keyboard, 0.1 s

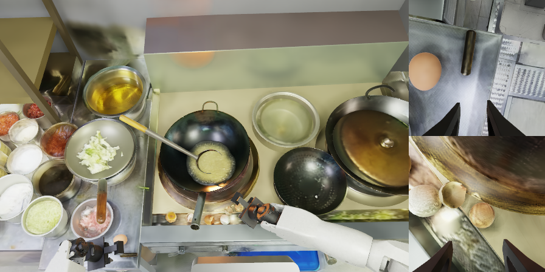R 134 1311 397, -32 88 36, 59 -11 80, 50. L -381 1264 213, 27 96 5, 18 0 -98, 28. Camera 1372, -2 87 50, 100 2 0

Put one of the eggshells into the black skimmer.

R> f7 w6
